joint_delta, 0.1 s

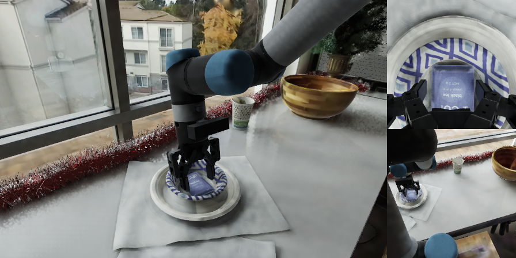R joints -184 -70 117 -122 -89 -176, 451 110 35, -26 4 -97, 13 99 0, 68. Camera 157 420 390, 64 -63 -45, -69 -72 3

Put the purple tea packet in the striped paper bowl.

R502440501533498502502
